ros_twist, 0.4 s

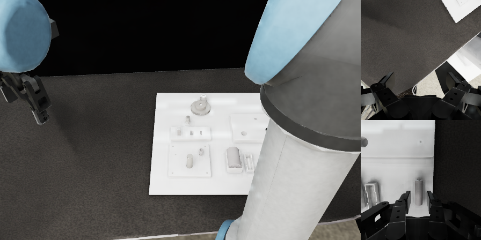R 392 -307 50, 0 0 -100, -7 -100 0, 28. L 326 254 311, 1 2 -100, -66 -75 -2, 85. Camera -117 6 717, 69 -5 -72, -7 -100 0

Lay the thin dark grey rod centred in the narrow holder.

right_twist: {linear: {x: -0.001, y: 0.000, z: -0.021}, angular: {x: 0.00, y: 0.00, z: 0.00}}
right_gripper: {position: 0.028}
left_twist: {linear: {x: 0.000, y: 0.000, z: 0.000}, angular: {x: 0.00, y: 0.00, z: 0.00}}
left_gripper: {position: 0.085}
